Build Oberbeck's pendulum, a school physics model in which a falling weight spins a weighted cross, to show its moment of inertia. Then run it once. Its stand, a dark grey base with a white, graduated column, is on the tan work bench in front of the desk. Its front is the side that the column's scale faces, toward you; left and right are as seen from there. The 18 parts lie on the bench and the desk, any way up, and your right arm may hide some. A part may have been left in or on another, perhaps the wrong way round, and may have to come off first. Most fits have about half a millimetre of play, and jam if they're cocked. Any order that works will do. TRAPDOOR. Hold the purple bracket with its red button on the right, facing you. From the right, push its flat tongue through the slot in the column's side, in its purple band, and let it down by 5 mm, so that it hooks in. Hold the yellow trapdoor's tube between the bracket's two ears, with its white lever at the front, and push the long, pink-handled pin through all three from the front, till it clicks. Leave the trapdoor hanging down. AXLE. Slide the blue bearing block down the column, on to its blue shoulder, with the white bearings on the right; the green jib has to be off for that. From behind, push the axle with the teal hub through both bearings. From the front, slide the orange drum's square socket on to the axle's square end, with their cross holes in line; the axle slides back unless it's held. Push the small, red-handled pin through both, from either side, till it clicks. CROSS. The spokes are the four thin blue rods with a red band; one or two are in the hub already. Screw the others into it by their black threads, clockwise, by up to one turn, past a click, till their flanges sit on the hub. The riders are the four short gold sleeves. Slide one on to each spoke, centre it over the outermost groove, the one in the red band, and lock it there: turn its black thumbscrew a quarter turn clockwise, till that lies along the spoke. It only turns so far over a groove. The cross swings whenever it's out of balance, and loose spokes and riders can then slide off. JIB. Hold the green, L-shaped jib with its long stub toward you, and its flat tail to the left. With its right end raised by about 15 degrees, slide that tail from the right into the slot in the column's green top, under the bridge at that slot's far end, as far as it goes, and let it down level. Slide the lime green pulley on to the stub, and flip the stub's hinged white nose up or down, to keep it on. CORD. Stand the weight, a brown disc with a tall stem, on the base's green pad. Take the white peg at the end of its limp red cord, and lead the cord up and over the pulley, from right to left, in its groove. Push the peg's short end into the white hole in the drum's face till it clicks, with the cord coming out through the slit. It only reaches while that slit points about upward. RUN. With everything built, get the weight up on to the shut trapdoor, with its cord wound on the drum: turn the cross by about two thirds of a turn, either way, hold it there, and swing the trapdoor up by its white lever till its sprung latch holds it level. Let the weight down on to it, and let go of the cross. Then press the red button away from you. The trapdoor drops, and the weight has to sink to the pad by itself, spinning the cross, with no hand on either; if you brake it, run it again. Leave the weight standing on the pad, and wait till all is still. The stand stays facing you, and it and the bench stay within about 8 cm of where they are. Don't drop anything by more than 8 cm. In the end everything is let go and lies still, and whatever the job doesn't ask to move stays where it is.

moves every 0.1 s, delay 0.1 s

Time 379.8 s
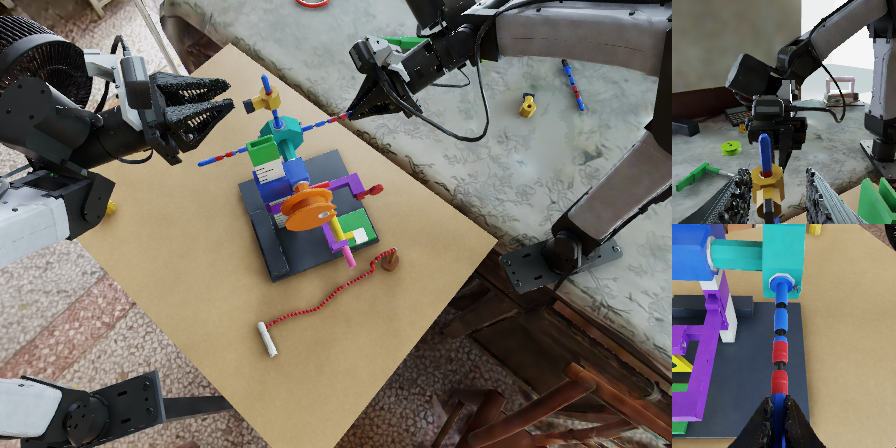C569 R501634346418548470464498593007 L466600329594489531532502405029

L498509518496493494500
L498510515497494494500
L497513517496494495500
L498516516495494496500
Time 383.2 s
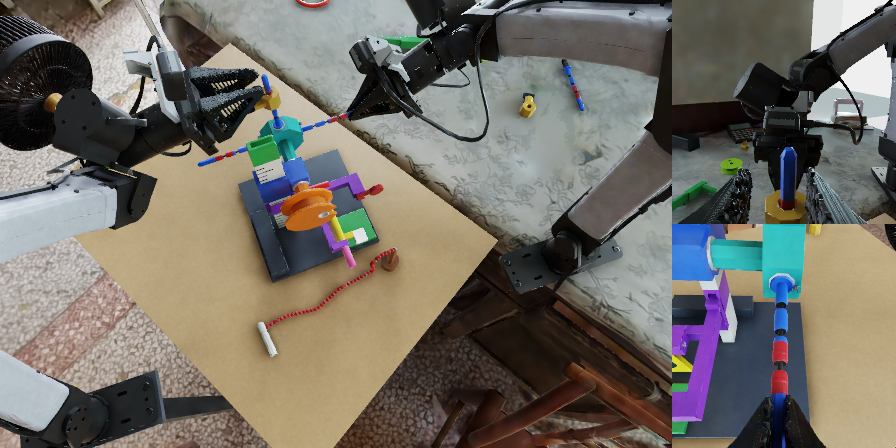C569 R501634346418548470464498593007 L474602336592479534535498406029

L512498502
L509499502
L506498502
L505498502
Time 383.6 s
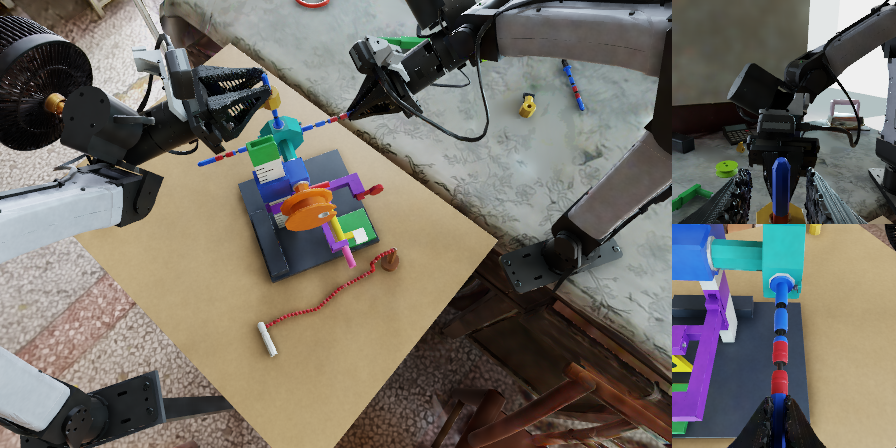C569 R501634346418548470464498593007 L476603336592479533534497406029

L505498502
L505498502
L505498502
L504499502
L502500501
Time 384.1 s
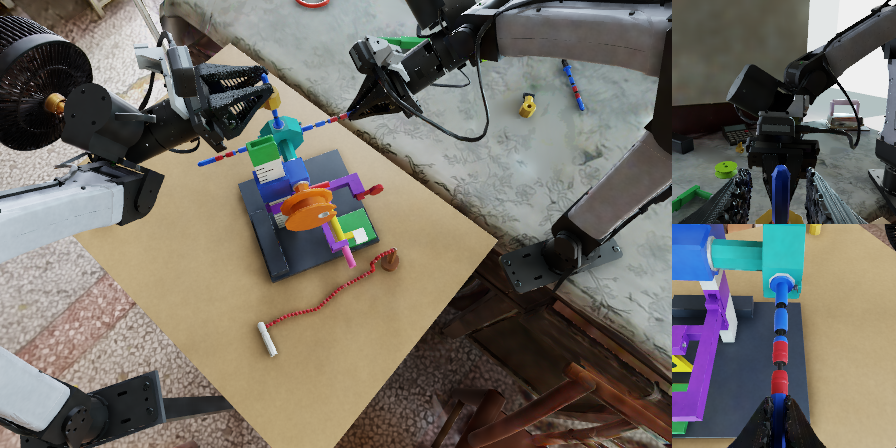C569 R501634346418548470464498593007 L477602336592480533533497406029

hold
hold
hold
hold
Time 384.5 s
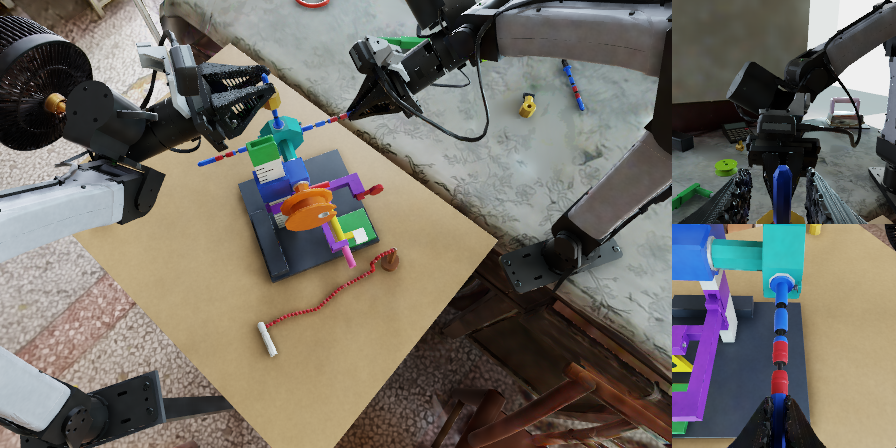C569 R501634346418548470464498593007 L477602337592481533533497406029

hold
L500499500500501500495
L500499500500501500495
L500499500500501500495
L500501499500501500495
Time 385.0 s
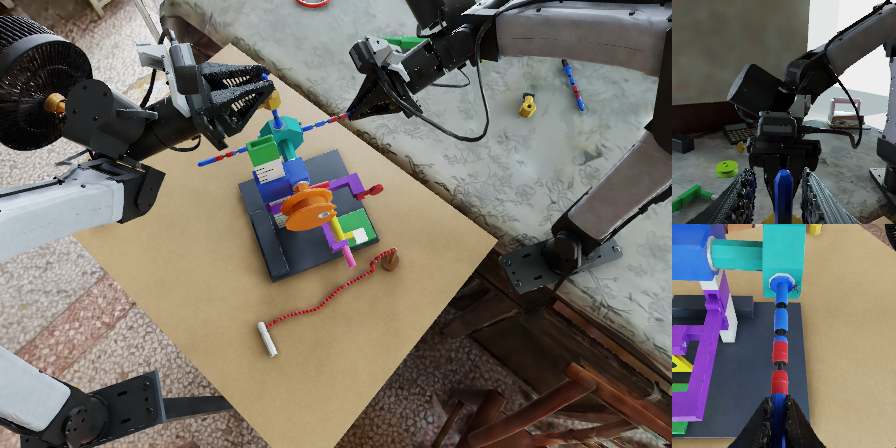C569 R501634346418548470464498593007 L477602337592480533533498406024

L500501499499501500495
L500501499499501500495
L500500499500501500495
L500500499500501500495
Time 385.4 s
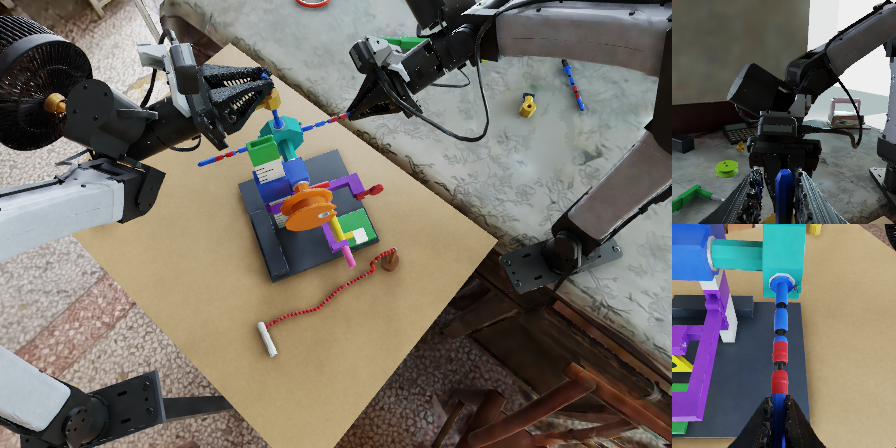C569 R501634346418548470464498593007 L477602337592480533533498406017

L500500499500501500495
L500501499500501500495
L500500499500500500495
L499500500500499500495
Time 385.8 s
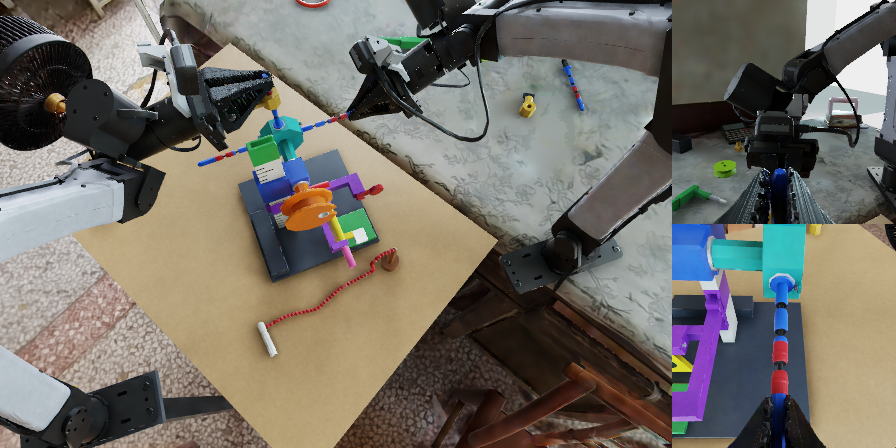C569 R501634346418548470464498593007 L478602336593481532532498405008

L499500501500499500495
L499500501500499500495
L499500501500499500495
L499500501500499500508
hold
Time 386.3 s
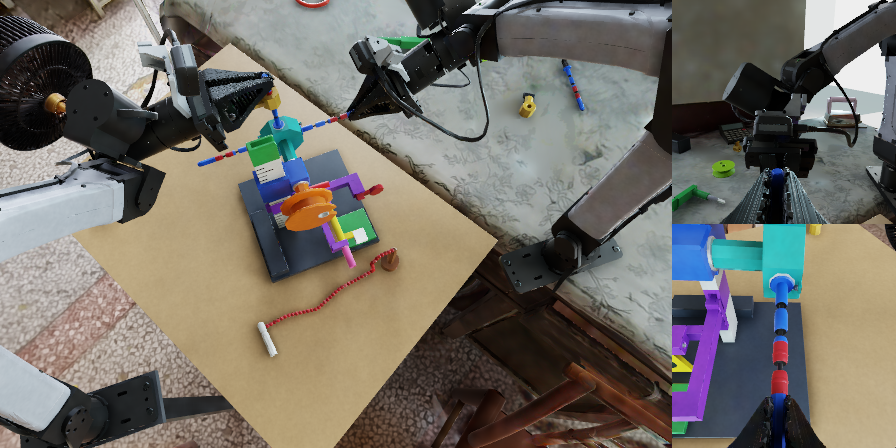C569 R501634346418548470464498593007 L478602336593481532532498405007

hold
hold
hold
R500500500500500501514
R500500500500500501514
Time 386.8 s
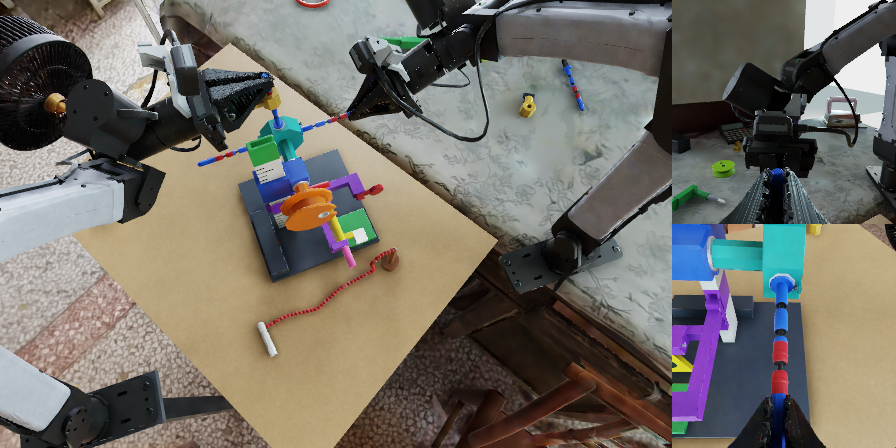C569 R501634346418548470464498593012 L478602336593481532532498405008

R500500500500500501509
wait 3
R500496501
R500492500
R502487501
R504482502503500502500
R508480503503500502500
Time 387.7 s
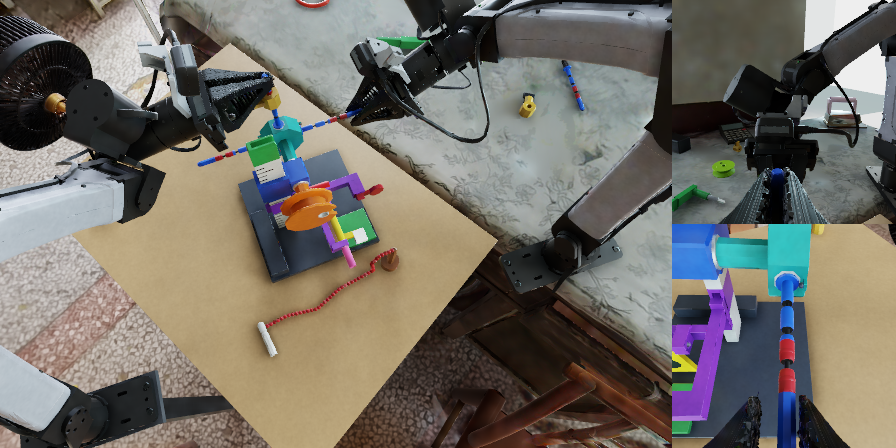C569 R502635345418548468464500593021 L478602336593481532532498405008

R510478504503500502500
R510478505504499502500
R509478505504499502500
R510478504504498503500
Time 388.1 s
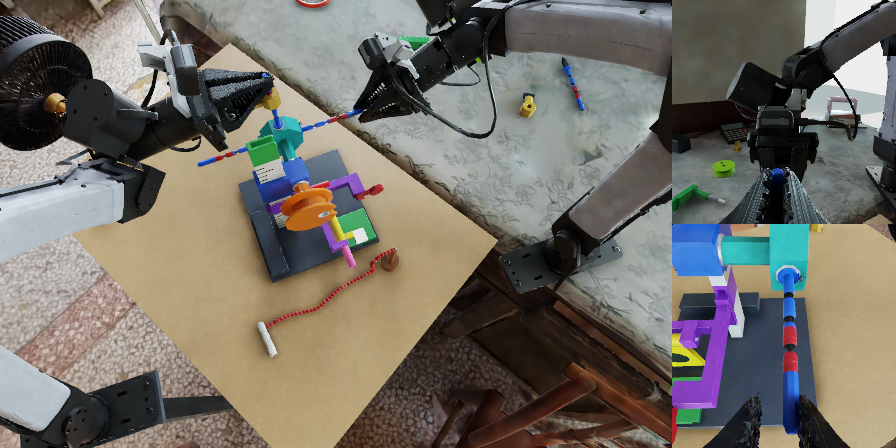C569 R505633346418549469465501594021 L478602336593481532532498405008

R511478503504498503500
R514480505505499501500
R517481507506499499500
R525485513505503498509
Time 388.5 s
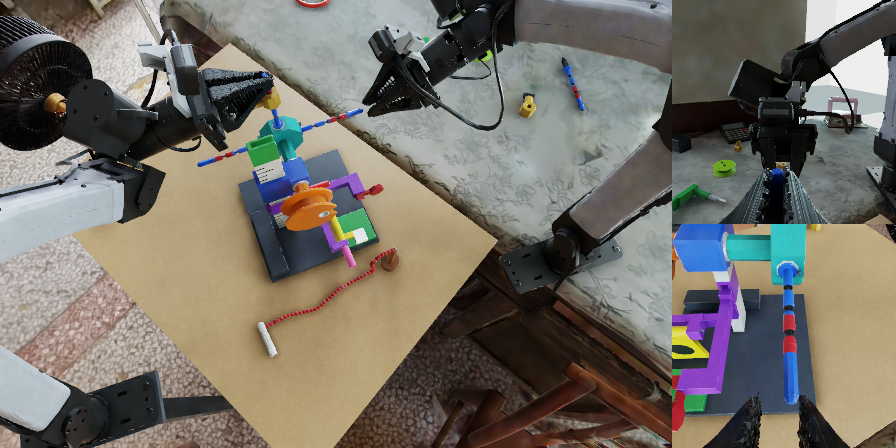C569 R509631348418549470465501594021 L477602337593481532532497405008

R533490518504506496509
R534493517503507496505
R533494520504509496500
R532494524505511496500
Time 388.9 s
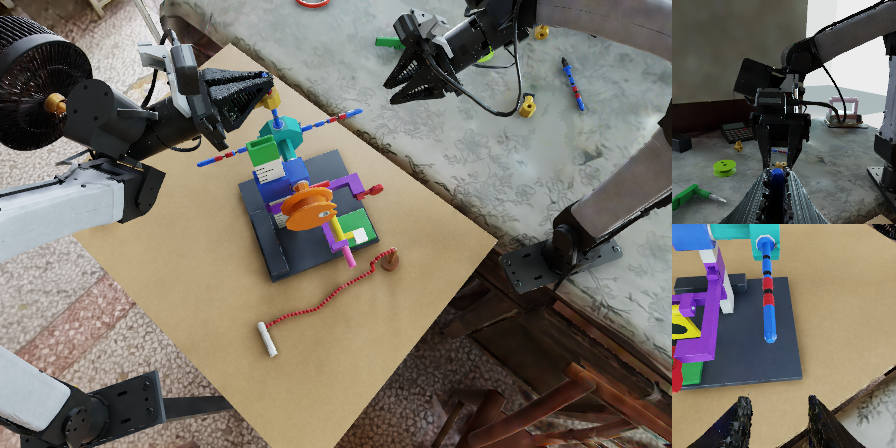C569 R518630354417551476474502596029 L477602337593481532533497405008

R534495529506514496500
R537499529505516494500
R539504527504517493500
R536507522503516492500
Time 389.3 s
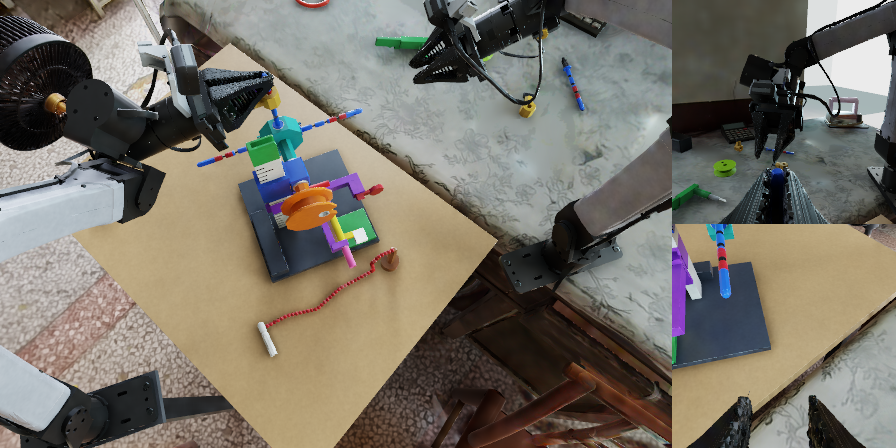C569 R527629363415552490488500599029 L477602337593481533533497406008

R537509520501517492500
R539509521501518492500
R535507520502517493500
R537507520502518493500
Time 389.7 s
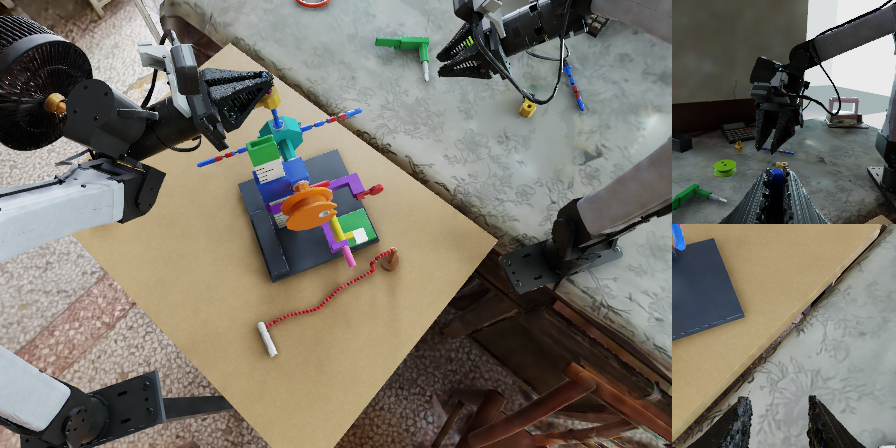C569 R540633369418557505507502600029 L477602337593481533533497406008

R538507520502519493500
R535506519502517493500
R537507519502518493500
R539508518502520493500
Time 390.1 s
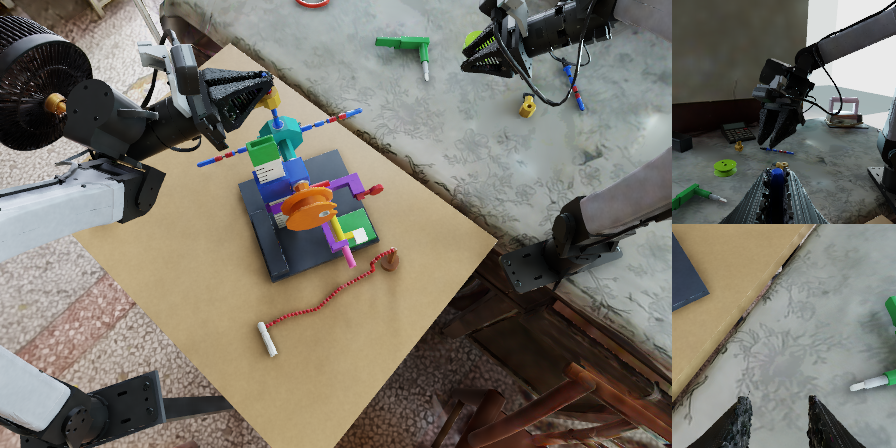C569 R550635374422560517523502597029 L477602337593481533533497406008

R535507515502518494500
R538506515502519494500 L487503494498501507500
R541506516502520493500 L475506489496501513500
R536505514502518494500 L476507487496502514500
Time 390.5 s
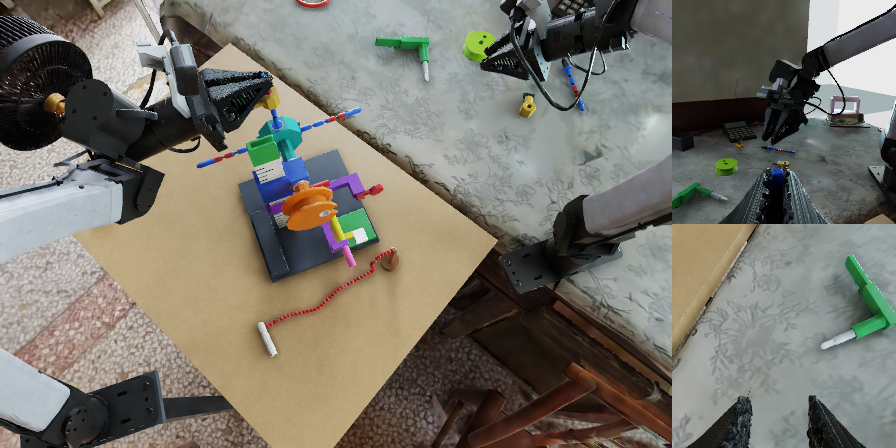C569 R560638377427562528538503592029 L476602336592483534534497406008

R538506513501519493500 L470513486494503517500
R541506512502520493500 L467519486493504519508
R537505511502518494500 L472518487494504516500
R540506510502519494500 L471525487493504517500
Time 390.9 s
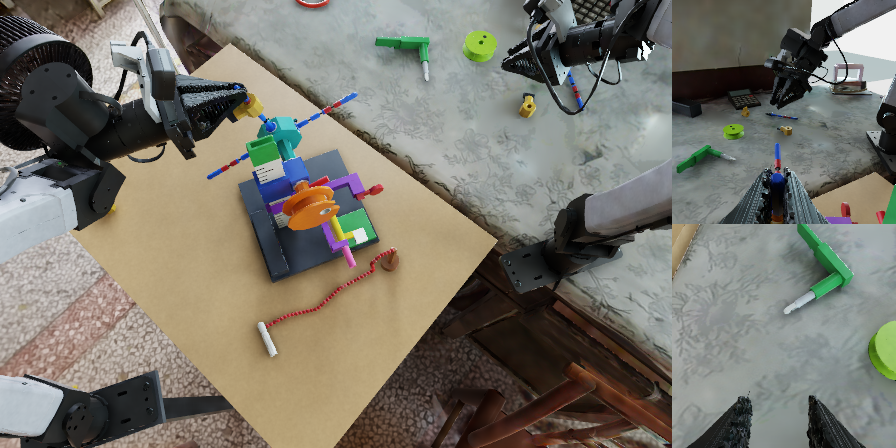C569 R572641379436564541557504582029 L467605332594501535535498406008

R542506510502520494500 L470530487492504518500
R538504509502518494500 L475528489492504516500
R540504508502519493500 L477533490491503517500
R543505507502521493500 L477539490490503519500
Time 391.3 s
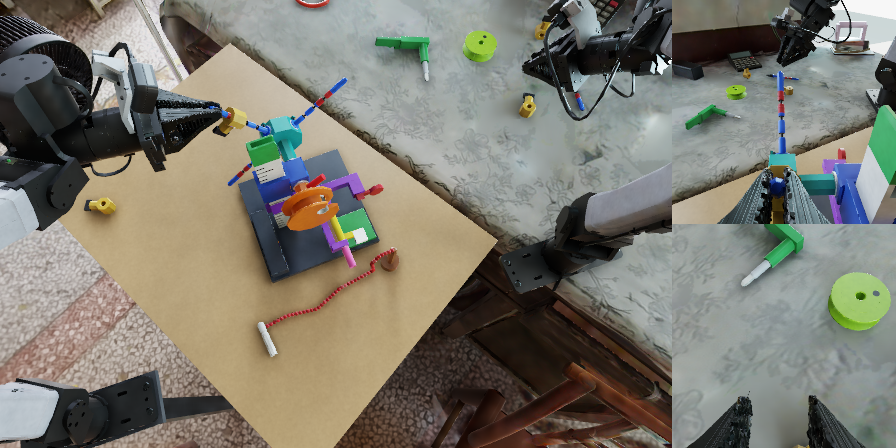C569 R582644380444566550569504572029 L459611329593517534534501406008

R538504506502518493500 L481535491490502516500
R541505505501520493500 L483542492491502511500
R544505506502522493500 L484547493493501506500
R539504505502519494500 L489540495494501503500
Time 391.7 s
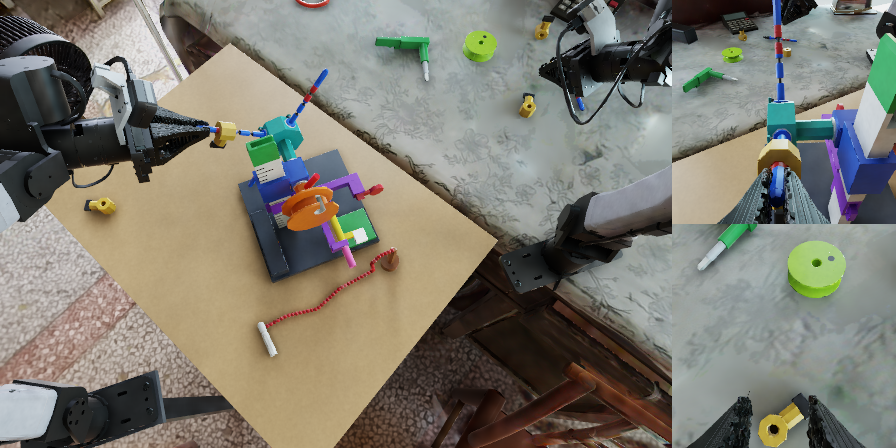C569 R592648380455568558581504559029 L453619327590529532534501406008

R541507504501520494500 L492544497494501501500
R543510504501521494500 L497541500497502500500
R540510503500519494500 L500534501
R542510502501520494500 L504534503501503498500
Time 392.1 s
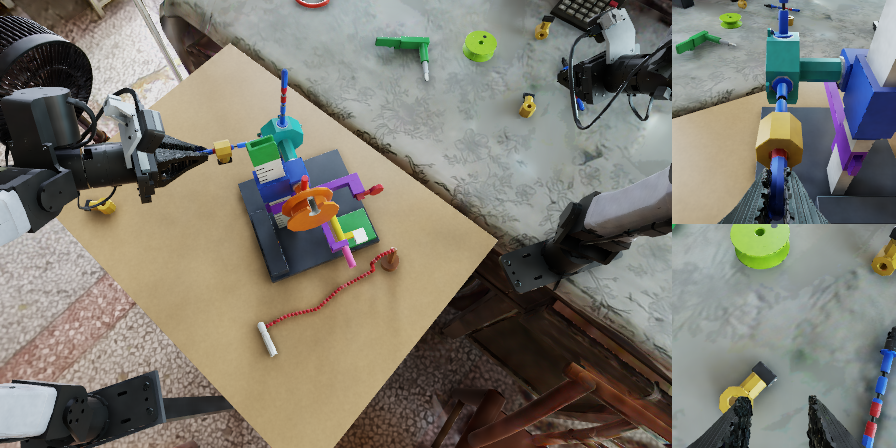C569 R602652378466570563590504543029 L450634325588535532536495407008

R544509502502521494500 L508532506503503497500
R538508502502518494500 L508523506503502496500
R535511504501517495500 L510522508503502496500
R532512507502516495500 L512519509503501496500
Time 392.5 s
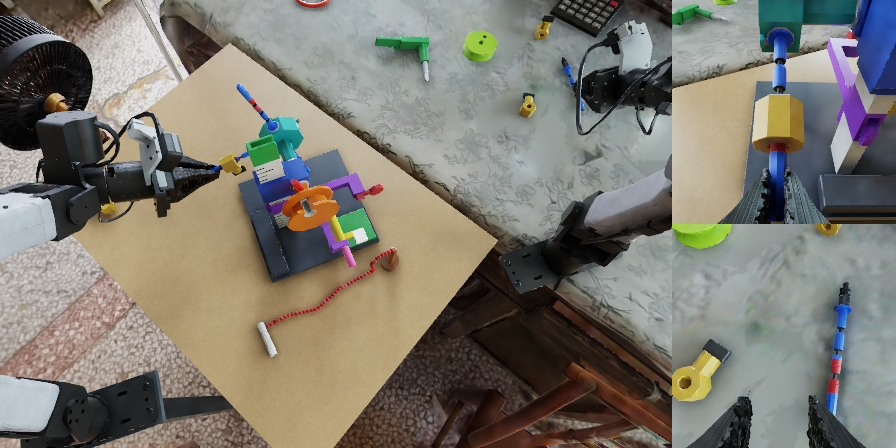C569 R610655377477570568596503529029 L451644326588535532535497406008

R533515506501517495500 L514520509502502496500
R527512505501513495500 L511514508501501497500
R521508510501510495500 L511509508502501494500
R517506512501507495500 L511507507502501491500
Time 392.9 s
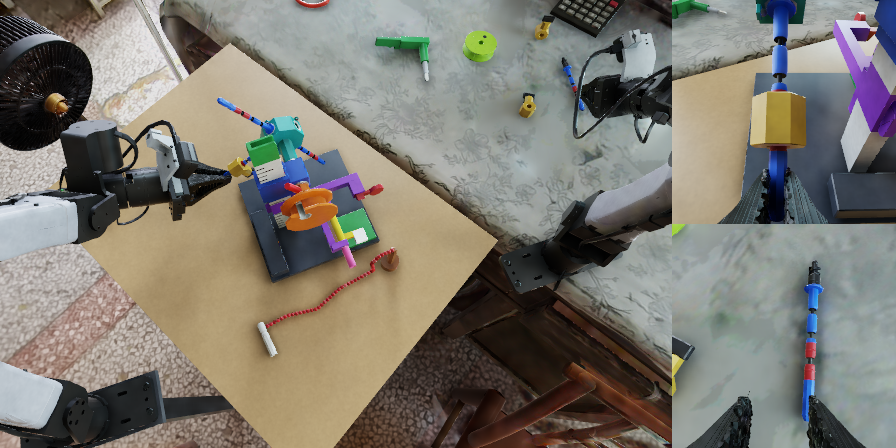C569 R614660378483570570598504520029 L454651327588535532534498406008

R514508512501506495500 L512507507503501490500
R513508511501505495500 L511504507503501489500
R511506510501505495500 L510500505503502490500
R509506510500504495500 L510499505502502490500
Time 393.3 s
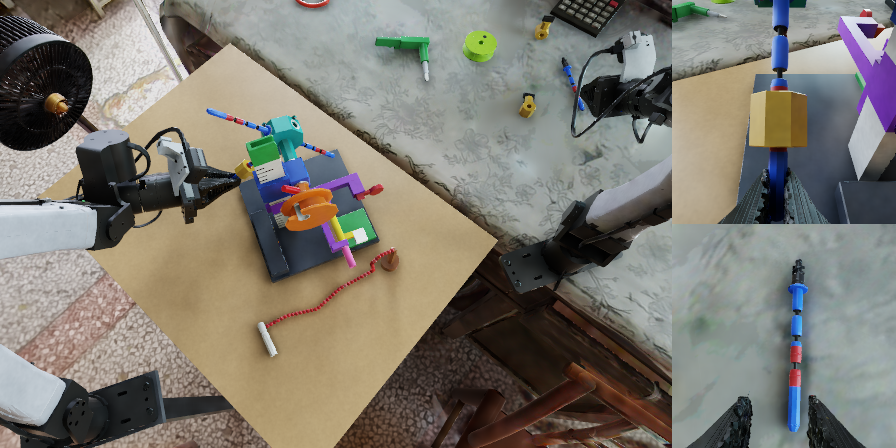C569 R616662379485570570598504517029 L457655328590530533535499406008

R508506510500504496500 L509499504502502490500
R508507510500503496500 L509499503502503490500
R508505509501503495500 L508497503502503491500
R508502508501503495500 L506495502501503493500
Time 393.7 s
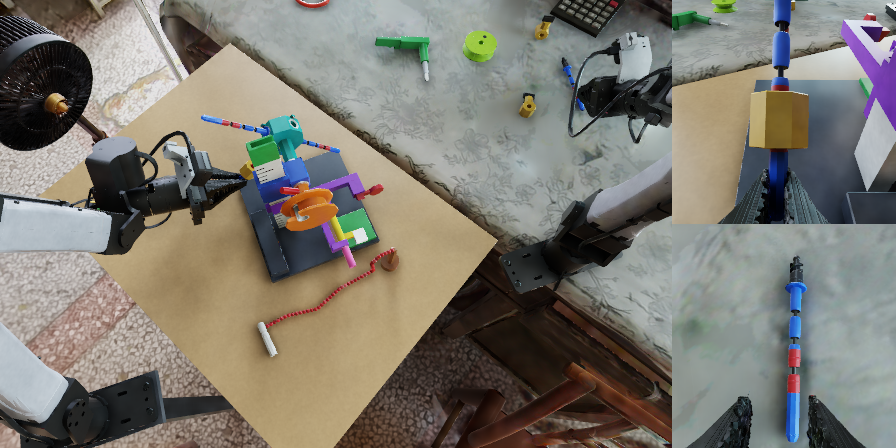C569 R616664381485570570599505516029 L458657329591525534535499406008

R508500507501503495500 L504494501501503494500
R508501506500503495500 L503493500500503495500
R508501505500503495500 L503493500501503495500
R508501505500503495500 L503494500500503495500
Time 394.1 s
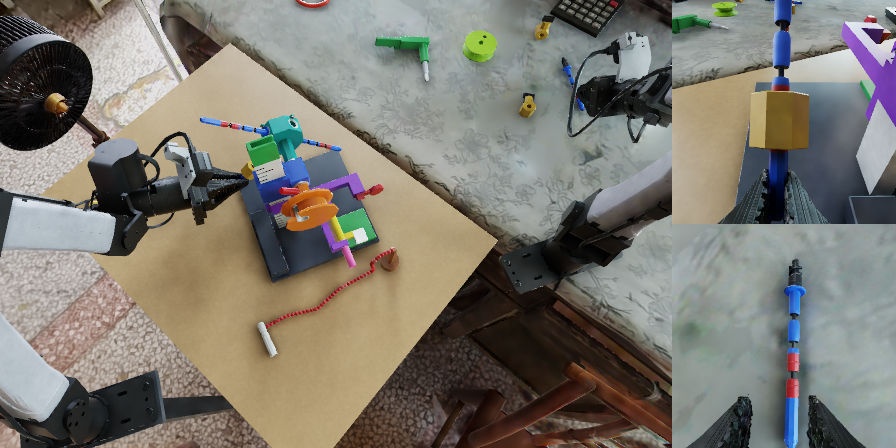C569 R616664381486570570599504516029 L459657329591524534535498406008

R507501504500503496500 L503493500501503495500
R506500503500502497500 L503493500501503496500
R504500502 L502492500502502497500
R502499502 L502492501502502498500
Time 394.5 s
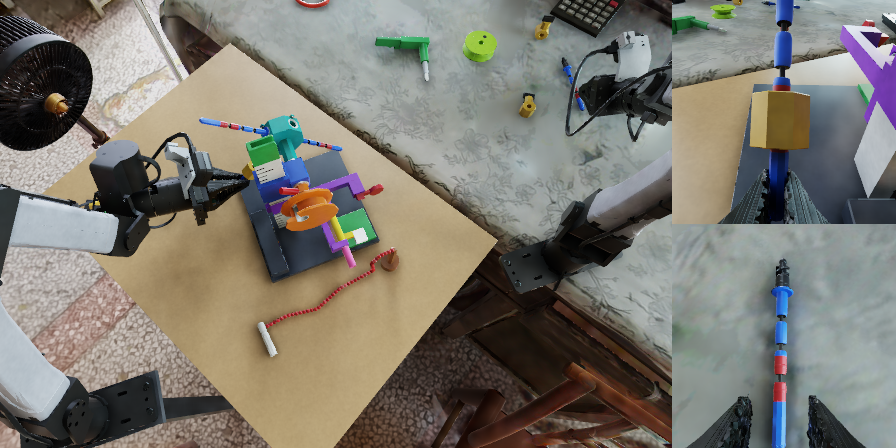C569 R618665382489570570599501514029 L459657329592522533535496406008

L501492501502502498500
L502493500502502498500
L502493500503502499500
L502494500503502499500
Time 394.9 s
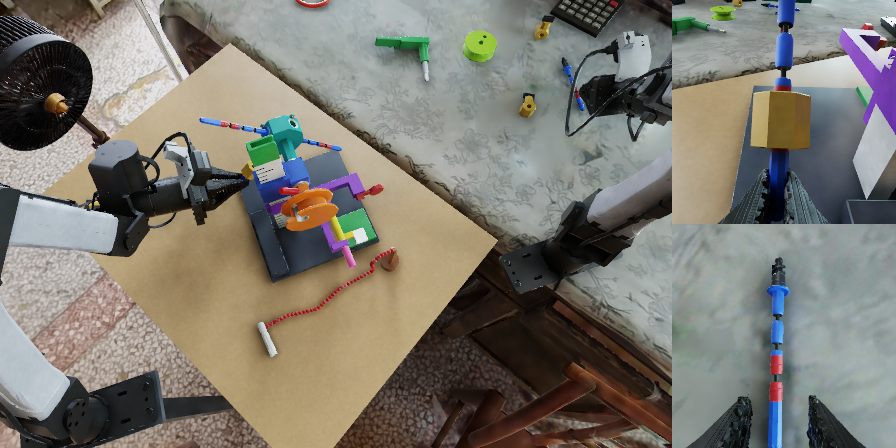C569 R618665382490570570599500514029 L459657329592521533534495406008

L502495500503502499500
L502495500502502499500
L502495500
L502496501
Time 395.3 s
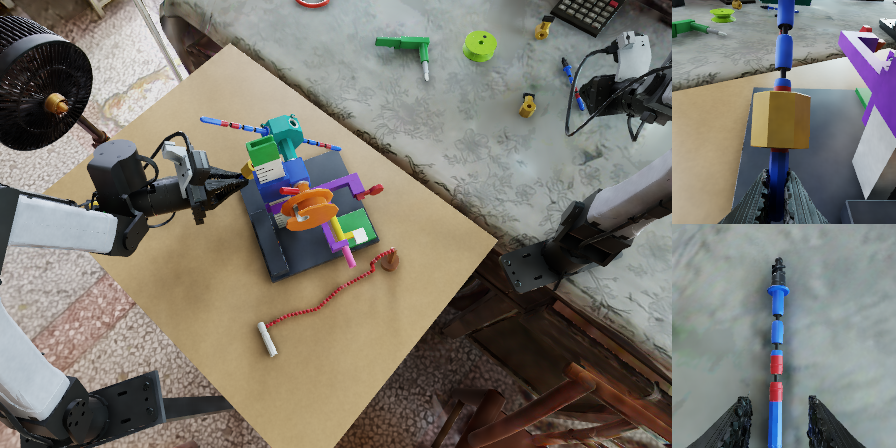C569 R618665382490570570599500514029 L459656329592520532534495406008

L502496502
L501497502
L501497502
L501497502
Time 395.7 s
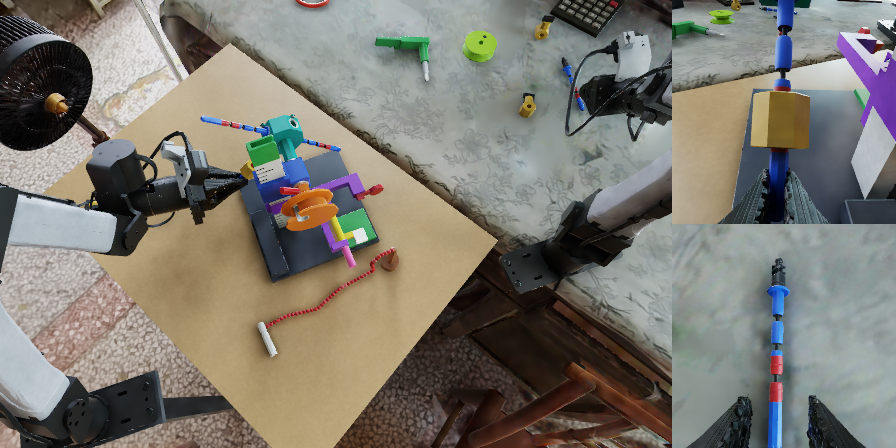C569 R618665382490570570599500514029 L458656329593520532534495406008

L501497502
R502499512503501499500 L501497502
R503499521505502498500 L501497502
R505498523506502498500 L501497502
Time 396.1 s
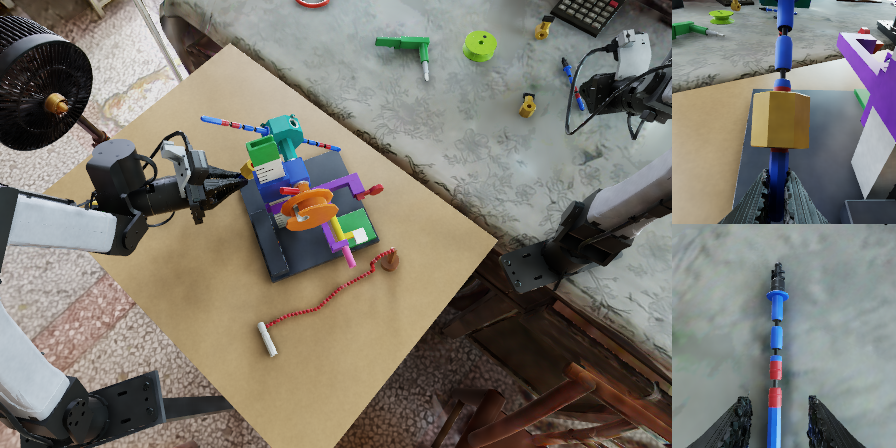C569 R617665384489570571599500514029 L458656329593520532533495406008

R505502518505502498500 L501498502
R505505513503502498500 L501497502
R502509509501501498500 L501497502
R502505506 L501497502
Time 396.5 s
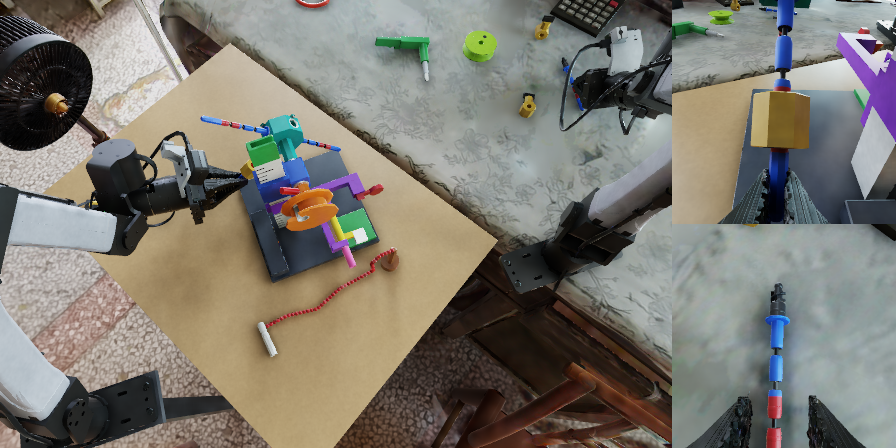C569 R617668388489569572599501515029 L458656329593520532533495406008

R503503505501502498500 L501497502
R504503505500502498500 L501497502
R502507504 L501497502
R502507504 L501497502
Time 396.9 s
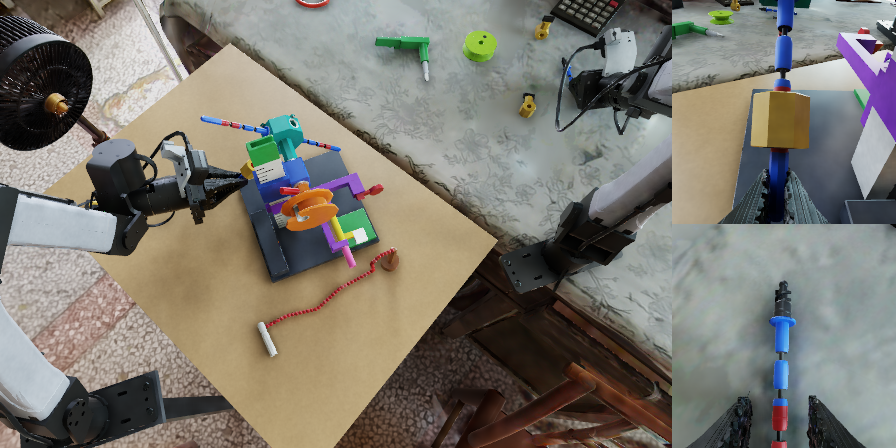C569 R616670390489569571599501515029 L458656329593520532533495406008

R502506503500501499500 L501497502
R502506502499501499500 L501497502
R503505502 L501498502
R503502502 L501497502
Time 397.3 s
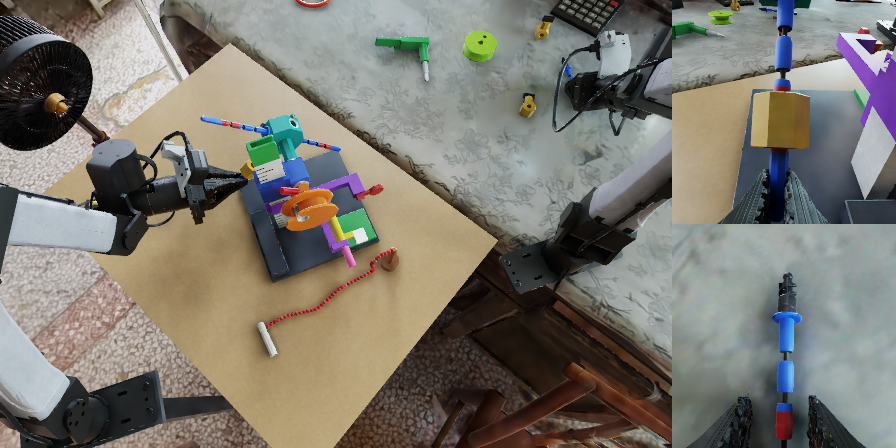C569 R616672390488570571599501515029 L458656329593520532533495406008

R503501501 L501498502
R503501500 L501498502
R504501500 L501497502
R504501500 L501497502
R503501500 L501497502
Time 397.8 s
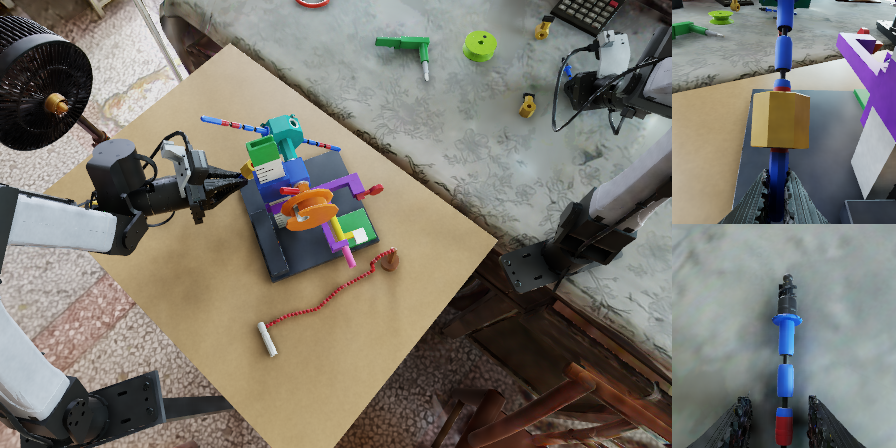C569 R616672391489570571599501515029 L459656329593520532533495406008

R502501499 L501497502
L501497502
L501497502
R500501498 L501498502
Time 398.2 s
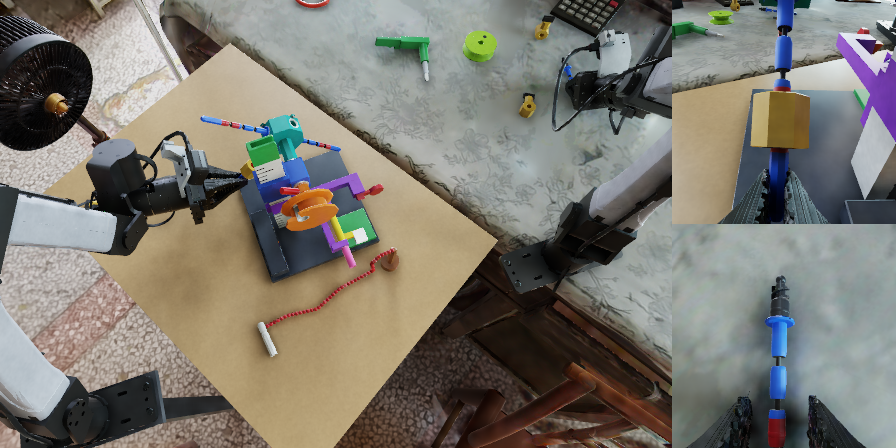C569 R617672391490570571599500514029 L459656329593520532533495406008

R499501498 L501497502
R499501498 L501497502
R499501498 L501497502
R499502498 L501498502
R499501498 L501497502
R499501498 L501497502
R499502498 L501497502
R499501498 L501497502
R499501498 L501497502
R499501498 L501497502
R500501499 L501497502
L501497502
L501497502
R500501499500500501495 L501497502
R500501499500500500495 L501497502
R500501499500500500490 L501497502
R500501499500500500490 L501497502
